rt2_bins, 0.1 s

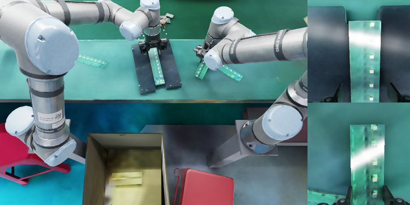R 395 -279 34, 1 0 -100, 46 89 0, 47. L 425 -5 60, -4 -3 -100, 19 -98 2, 68. Camera -240 -29 909, 42 2 -91, 1 -100 -2

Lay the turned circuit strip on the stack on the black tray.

0 126 134 143 137 133 110 233 124 130 140 111 123 129 61
